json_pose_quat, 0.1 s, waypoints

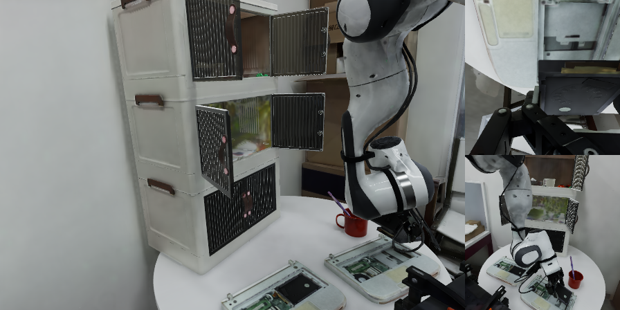R 402 -302 102, 3 -43 -90, 99 -11 8, 74. Camera 18 501 580, 82 -50 -26, -53 -84 -6
{"arm": {"position": [0.402, -0.302, 0.102], "rotation": [0.173, 0.732, 0.645, -0.133], "gripper": 0.074}}

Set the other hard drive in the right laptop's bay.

{"arm": {"position": [0.418, -0.293, 0.071], "rotation": [0.181, 0.730, 0.649, -0.118], "gripper": 0.034}}
